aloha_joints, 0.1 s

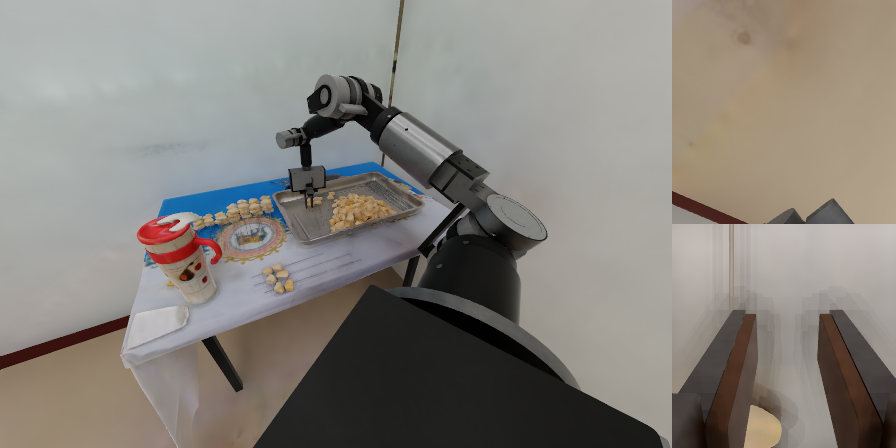R joints 19 74 -86 -44 -9 -65 27, 692 -683 40, 0 1 -100, 60 80 1, 18. L joints -12 52 -54 -99 -124 146 5, 415 539 304, -2 -1 -100, -100 0 2, 74. Torso joints 474. Base. Head -55 36. Camera 105 -46 556, 46 -67 -59, -82 -57 0
[-0.207, 0.901, -0.945, -1.725, -2.167, 2.543, 0.090, 1.00, 0.340, 1.296, -1.493, -0.774, -0.164, -1.132, 0.474, 0.24, 0.474, 0.000, 0.000, 0.000, -0.960, 0.620]

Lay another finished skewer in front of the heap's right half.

[-0.207, 0.901, -0.945, -1.725, -2.167, 2.543, 0.090, 1.00, 0.307, 1.279, -1.517, -0.725, -0.149, -1.143, 0.510, 0.24, 0.474, 0.000, 0.000, 0.000, -0.958, 0.620]
